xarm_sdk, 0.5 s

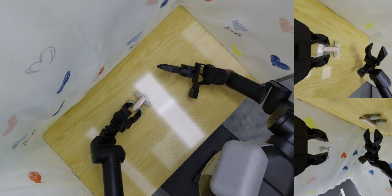R 496 -196 172, 75 57 35, -45 5 89, 45. L 472 19 48, -1 -70 -71, -100 0 0, 39. Camera 359 62 1412, 7 -9 -99, -76 -65 0
right.set_servo_cartesian([495.5, -195.8, 171.9, 68.7, 17.3, 120.6])
right.set_gripper_position(415)
left.set_servo_cartesian([472.3, 18.8, 47.6, 179.7, -44.7, -90.0])
left.set_gripper_position(363)

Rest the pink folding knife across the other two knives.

right.set_gripper_position(422)
left.set_servo_cartesian([476.1, 56.0, 116.5, 180.3, -44.8, -90.2])
left.set_gripper_position(370)
